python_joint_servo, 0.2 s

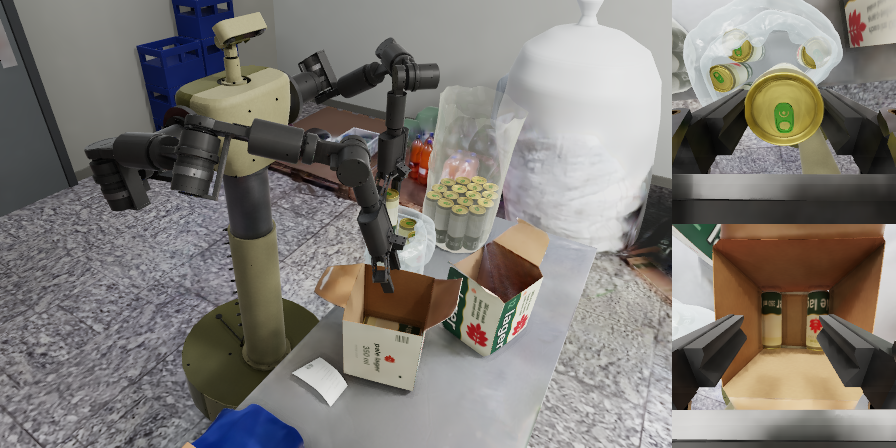R joints 13 89 143 43 -53 60 16, 580 -132 267, 23 17 -96, 29 -95 -9, 62. L joints -31 96 27 -49 48 -92 138, 433 111 307, -2 2 -100, -10 -100 -1, 54. Camera 935 -886 982, -46 68 -56, 83 56 0
right.servo_j([0.220, 1.548, 2.495, 0.743, -0.922, 1.047, 0.280])
right.gripper.move(0.062)
left.servo_j([-0.535, 1.673, 0.466, -0.856, 0.840, -1.599, 2.410])
left.gripper.move(0.054)

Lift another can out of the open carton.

right.servo_j([0.187, 1.499, 2.520, 0.787, -0.903, 0.991, 0.264])
right.gripper.move(0.064)
left.servo_j([-0.528, 1.663, 0.467, -0.887, 0.852, -1.570, 2.389])
left.gripper.move(0.041)
